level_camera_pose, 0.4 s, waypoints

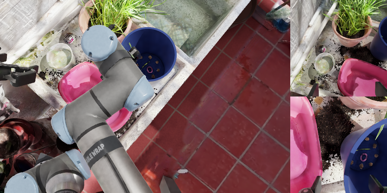R -69 743 212, 10 99 8, 74 -13 66, 75. L -320 549 178, 18 88 45, 93 0 -36, 88. Camera 960, 0 99 16, 100 0 0
R483686303510599508574487566075 L420637295518588545593500464088

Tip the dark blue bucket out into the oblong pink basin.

R484693304510599508574487566035
